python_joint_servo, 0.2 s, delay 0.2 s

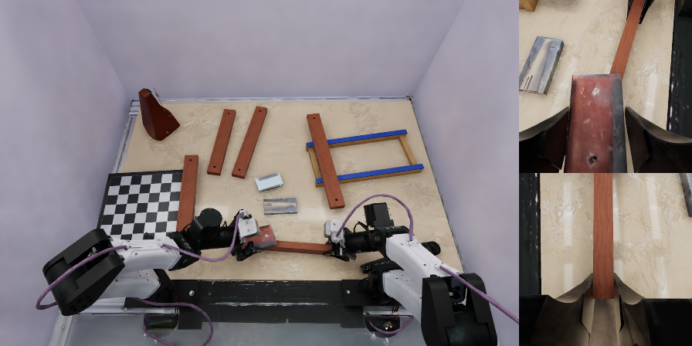R joints 5 57 11 -27 -55 -72, 123 -172 27, 9 83 -54, 100 -9 2, 20. L joints -51 71 11 34 23 13, 147 31 68, 22 -89 -40, -97 -23 -4, 63. Camera -159 -1 963, 51 2 -86, 0 -100 -3
right.servo_j([0.085, 0.987, 0.185, -0.477, -0.964, -1.256])
right.gripper.move(0.020)
left.servo_j([-0.888, 1.241, 0.195, 0.595, 0.405, 0.231])
left.gripper.move(0.063)

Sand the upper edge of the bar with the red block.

right.gripper.move(0.000)
left.servo_j([-0.851, 1.036, 0.256, 0.209, 0.423, 0.265])
left.gripper.move(0.022)
